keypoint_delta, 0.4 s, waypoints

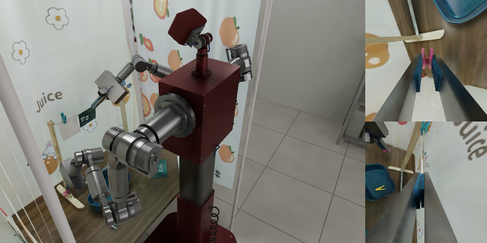R -422 697 1124, -70 65 -28, -68 -50 54, 1. L -507 963 833, -40 88 26, 58 46 -68, 14. Camera 1142, 0 58 82, 100 0 0

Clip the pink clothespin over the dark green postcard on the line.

R500500498497497504503502499 L509380560559484577551493551
